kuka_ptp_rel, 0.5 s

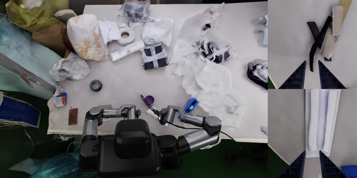R joints -46 -88 72 -134 -61 63 -76, 206 -300 78, 2 3 -100, 80 -60 0, 33. L joints -63 21 -75 -99 55 85 -79, 239 -33 29, 0 0 -100, 98 -22 0, 29. Camera 78 -37 1256, 35 -1 -94, -6 -100 -1

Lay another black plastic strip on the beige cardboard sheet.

R: PTP_REL {A1 -1.45, A2 -2.61, A3 -1.34, A4 -2.40, A5 -3.06, A6 0.84, A7 -0.40}
R: GRIP(33.3)
L: PTP_REL {A1 0.65, A2 -0.50, A3 -0.74, A4 1.51, A5 -0.79, A6 -1.20, A7 0.57}
L: GRIP(30.0)
